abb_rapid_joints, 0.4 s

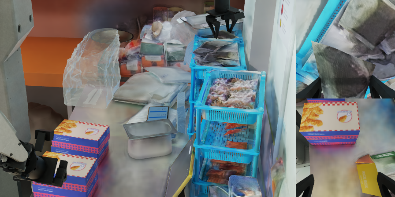R joints 10 -87 41 93 -33 23 41, 325 -457 201, 11 68 -72, 99 -16 0, 90. L joints 70 24 -67 -43 -18 50 79, 813 249 387, 8 4 -100, -82 -57 -9, 63. Camera 685 -1462 938, -8 89 -44, 100 9 0
T_ROB_R: MoveAbsJ [10.3,-87.3,40.6,93.0,-33.2,23.4,41.1], vmax, fine, tool0;
T_ROB_R: g_MoveTo 90.0;
T_ROB_L: MoveAbsJ [70.4,24.3,-67.4,-43.3,-17.8,50.0,78.9], vmax, fine, tool0;
T_ROB_L: g_MoveTo 63.3;

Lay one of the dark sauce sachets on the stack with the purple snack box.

T_ROB_R: MoveAbsJ [10.3,-87.4,40.6,93.5,-32.9,23.0,40.7], vmax, fine, tool0;
T_ROB_L: MoveAbsJ [68.4,28.9,-67.9,-54.0,-18.0,53.1,80.7], vmax, fine, tool0;
T_ROB_L: g_MoveTo 59.2;
